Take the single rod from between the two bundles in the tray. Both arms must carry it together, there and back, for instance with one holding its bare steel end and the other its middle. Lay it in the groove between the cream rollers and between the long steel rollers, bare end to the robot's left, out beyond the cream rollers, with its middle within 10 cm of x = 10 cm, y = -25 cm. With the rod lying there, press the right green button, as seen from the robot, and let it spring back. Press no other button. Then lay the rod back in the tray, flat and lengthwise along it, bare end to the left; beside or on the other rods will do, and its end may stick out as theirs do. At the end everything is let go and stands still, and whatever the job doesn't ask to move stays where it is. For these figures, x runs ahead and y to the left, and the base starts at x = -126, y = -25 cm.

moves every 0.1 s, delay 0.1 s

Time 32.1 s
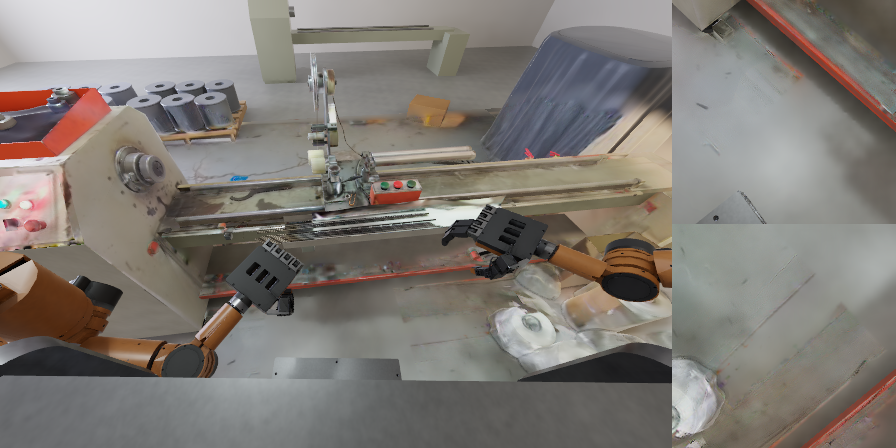C549 R605653346500600500519500402098e700569282 L464664330498598517495483598031e359630278 E500550

B520509499
B520509500
B520509500
B521509499
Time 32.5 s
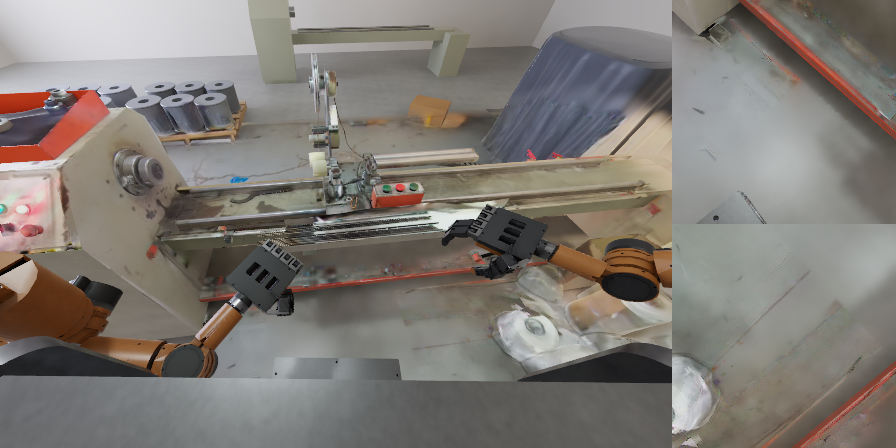C549 R605653346500600500519500402098e700569282 L464664330498598517495483598031e359630278 E500550

B521508499
B521508499
B521508500
B520508500
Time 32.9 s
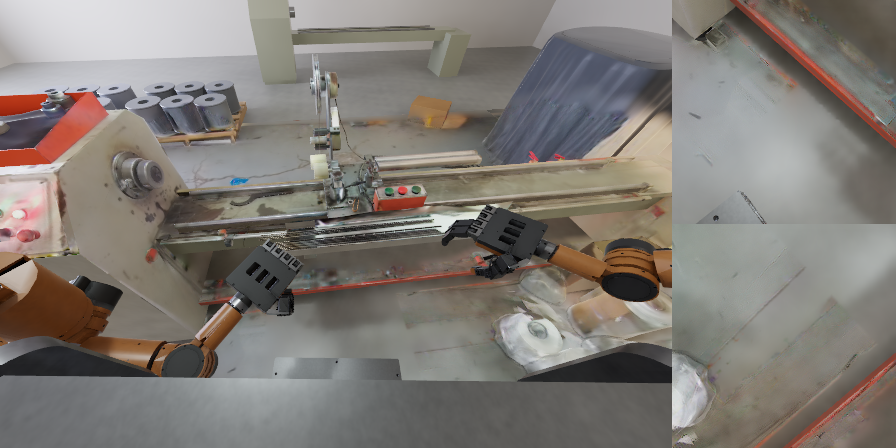C549 R605653346500600500519500402098e700569282 L464664330498598517495483598031e359630278 E500550

B520509499
B520509499
B521509500
B521509499
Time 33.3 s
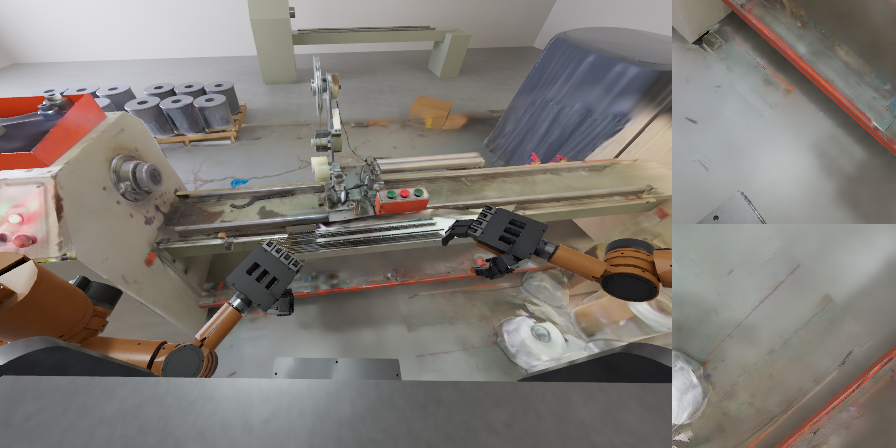C549 R605653346500600500519500402098e700569282 L464664330498598517495483598031e359630278 E500550

B521508499
B521508500
B521508500
B520508499
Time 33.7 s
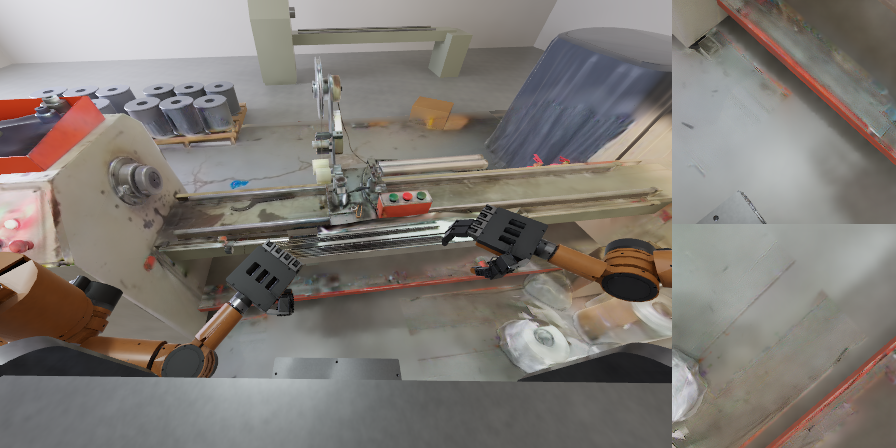C549 R605653346500600500519500402098e700569282 L464664330498598517495483598031e359630278 E500550

B520509499
B520509499
B520509499
B521509500
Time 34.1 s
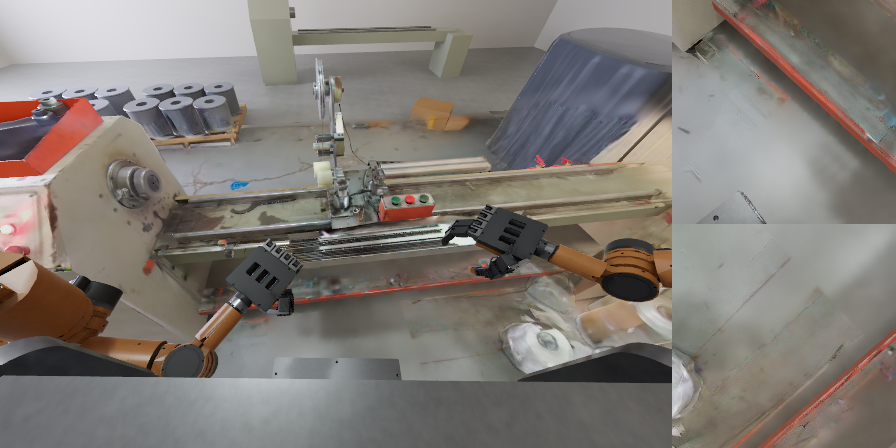C549 R605653346500600500519500402098e700569282 L464664330498598517495483598031e359630278 E500550

B521508500
B521508500
B521508499
B521509499
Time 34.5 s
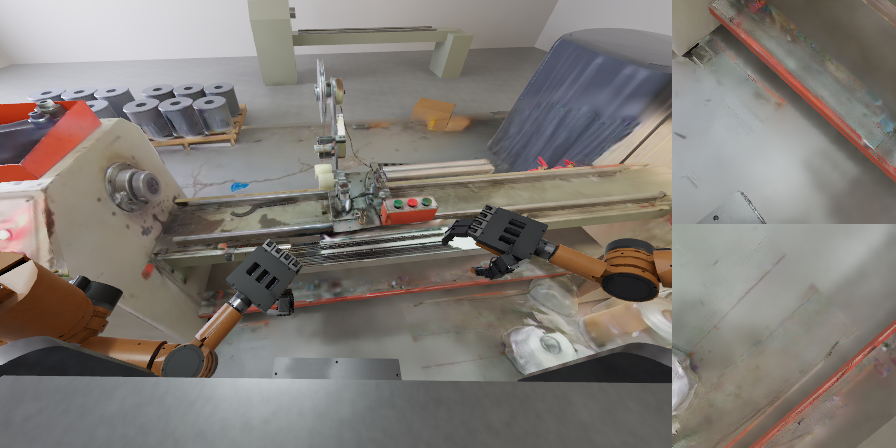C549 R605653346500600500519500402098e700569282 L464664330498598517495483598031e359630278 E500550

B520509500
B520509499
B520509499
B520508499
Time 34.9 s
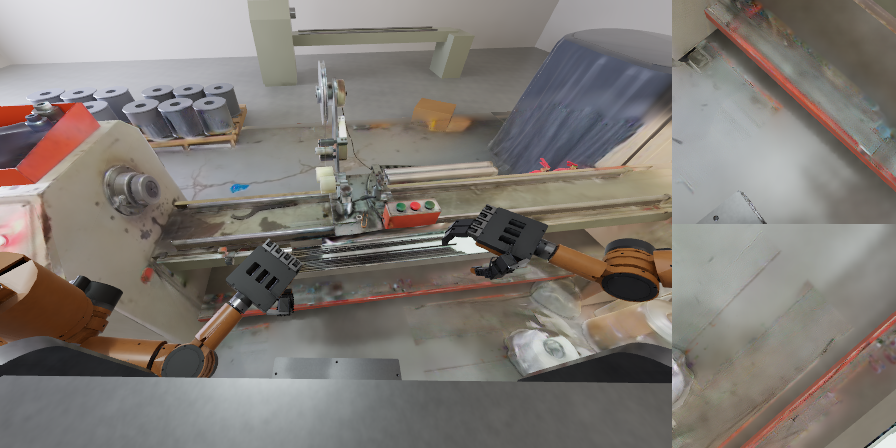C549 R605653346500600500519500402098e700569282 L464664330498598517495483598031e359630278 E500550

B521508500
B521508500
B521508499
B521509499
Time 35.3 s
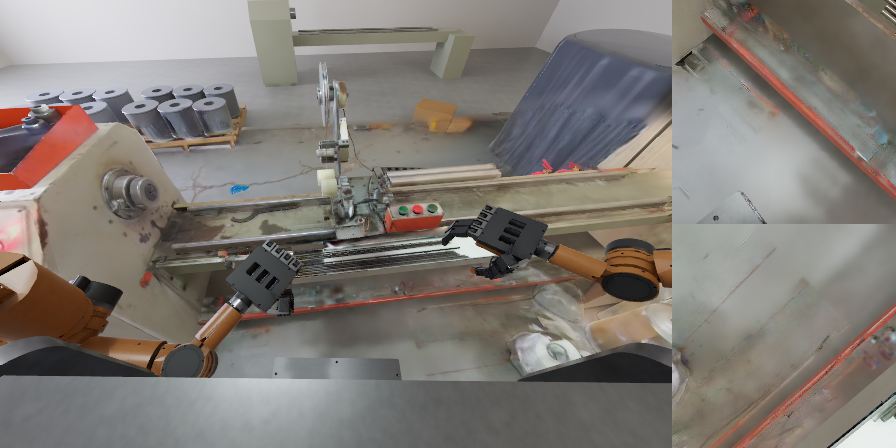C549 R605653346500600500519500402098e700569282 L464664330498598517495483598031e359630278 E500550

B521509500
B520509500
B520509499
B520508499
